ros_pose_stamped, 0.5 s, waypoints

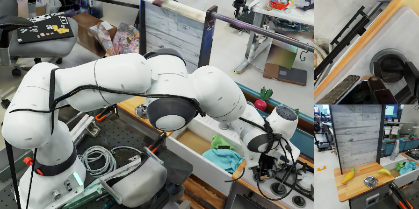R 537 -454 42, -1 0 -100, 71 71 0, 29. Camera -215 -586 1061, 54 47 -70, 66 -75 0
pose: {position: {x: 0.5374, y: -0.4541, z: 0.0415}, orientation: {x: -0.383, y: -0.924, z: 0.000, w: 0.006}}
gripper: {position: 0.0289}

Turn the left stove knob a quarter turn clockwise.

pose: {position: {x: 0.5373, y: -0.4541, z: 0.0405}, orientation: {x: -0.462, y: -0.887, z: -0.001, w: 0.001}}
gripper: {position: 0.0000}
